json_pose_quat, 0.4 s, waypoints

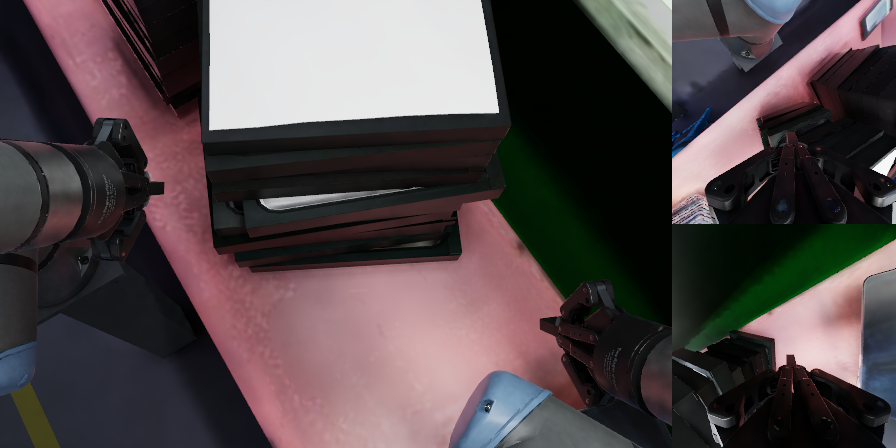R 476 -113 160, 0 46 -89, -43 -80 -42, 0. L 182 212 262, 35 25 -90, 53 74 41, 0. Camera 219 -84 831, 17 28 -95, 85 -53 0
{"right": {"position": [0.476, -0.113, 0.160], "rotation": [0.232, -0.947, 0.215, 0.050], "gripper": 0.000}, "left": {"position": [0.182, 0.212, 0.262], "rotation": [0.128, 0.311, 0.925, 0.178], "gripper": 0.000}}

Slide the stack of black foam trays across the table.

{"right": {"position": [0.482, -0.096, 0.145], "rotation": [0.242, -0.942, 0.223, 0.062]}, "left": {"position": [0.179, 0.211, 0.234], "rotation": [0.135, 0.270, 0.937, 0.178]}}
